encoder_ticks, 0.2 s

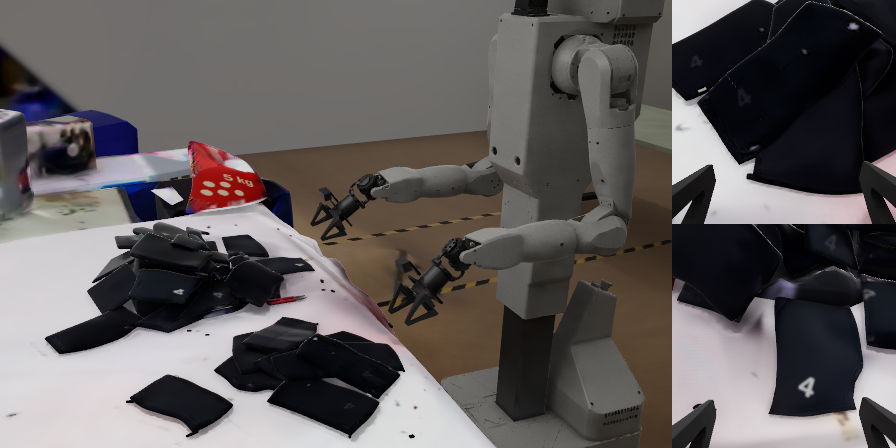R joints 5 -9 0 97 0 -40 0, 606 -288 141, 79 -8 -61, 2 -99 15, 89. L joints -6 8 0 -96 -1 39 -1, 593 289 121, 78 9 -62, 0 -99 -15, 89. Torso joints -205. Base. Camera 1289 1718 935, -32 -88 -34, -94 35 0
2102,1944,2053,3154,2048,1591,2047,89,1979,2136,2050,951,2039,2495,2040,89,-205,0,0,2048

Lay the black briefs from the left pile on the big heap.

2102,1944,2053,3154,2048,1591,2047,89,1979,2136,2050,951,2039,2495,2040,89,-205,5,0,2048
